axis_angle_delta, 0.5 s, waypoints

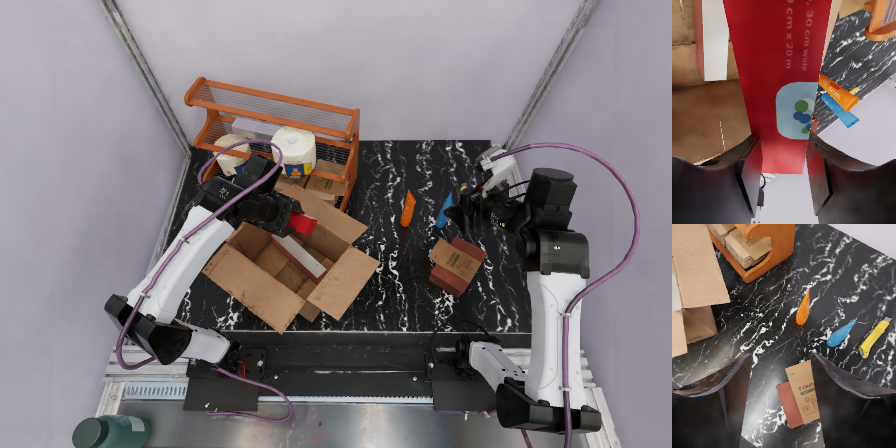R 263 -238 352, 75 52 -42, 57 -82 1, 49. L 277 122 271, 45 -18 -87, 78 -39 49, 36. Camera -159 2 975, 51 3 -86, 1 -100 -2

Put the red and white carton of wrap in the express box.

right position: 0.0 0.0 0.0; rotation: -0.25 -0.97 -0.04 0.1
left position: -5.4 2.0 -1.2; rotation: 0.70 0.72 -0.02 11.3; gripper: 0.0
